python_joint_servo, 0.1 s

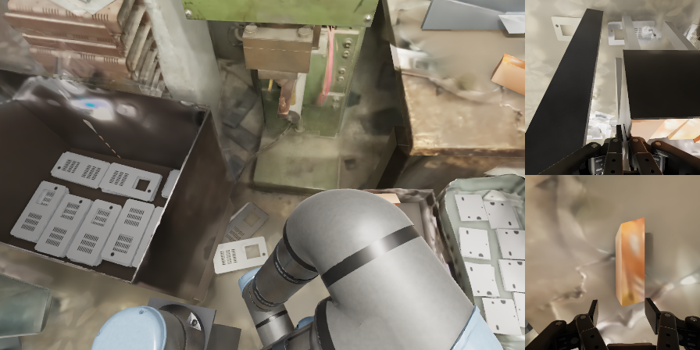R joints -100 -152 -28 -88 94 -71, 838 -572 108, 4 7 -100, 87 -50 0, 61. L joints -144 -146 -144 57 73 -160, 95 -191 -98, 11 -64 -76, 99 17 0, 6. Camera 60 57 762, 45 14 -88, 18 -98 -7
right.servo_j([-1.754, -2.657, -0.493, -1.538, 1.648, -1.242])
right.gripper.move(0.061)
left.servo_j([-2.516, -2.542, -2.511, 0.994, 1.278, -2.792])
left.gripper.move(0.006)

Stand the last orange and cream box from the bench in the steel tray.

right.servo_j([-1.762, -2.724, -0.389, -1.576, 1.648, -1.238])
right.gripper.move(0.062)
left.gripper.move(0.000)
